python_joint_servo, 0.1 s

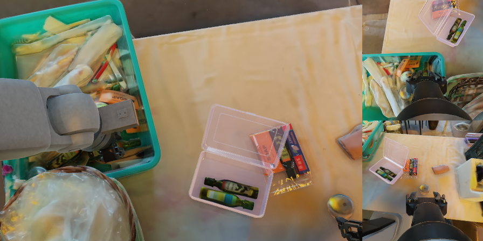R joints -147 16 67 136 79 -24 30, 251 -321 55, 43 7 -90, 17 -99 0, 73. L joints 126 62 -57 -105 -78 23 5, 445 141 48, 17 -16 -97, -98 -15 -15, 28. Camera 116 42 975, 37 -4 -93, -10 -100 0
right.servo_j([-2.559, 0.288, 1.163, 2.369, 1.374, -0.411, 0.518])
right.gripper.move(0.073)
left.servo_j([2.205, 1.083, -0.989, -1.835, -1.368, 0.401, 0.093])
left.gripper.move(0.028)

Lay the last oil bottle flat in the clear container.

right.gripper.move(0.074)
left.servo_j([2.107, 1.078, -1.014, -1.889, -1.404, 0.450, 0.132])
left.gripper.move(0.000)
